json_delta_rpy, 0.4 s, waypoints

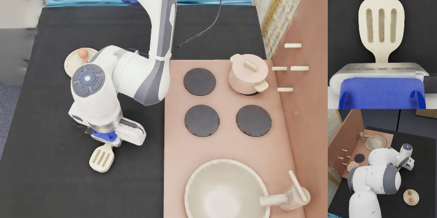R 638 -60 20, 0 0 -100, -37 -93 0, 39. Camera 944 103 758, -46 -2 -89, -1 100 -2

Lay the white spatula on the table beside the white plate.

{"arm": {"position": {"x": -2.0, "y": 0.8, "z": 2.1}, "rotation": {"roll": 0.0, "pitch": 0.1, "yaw": 0.0}, "grip": 0.50}}
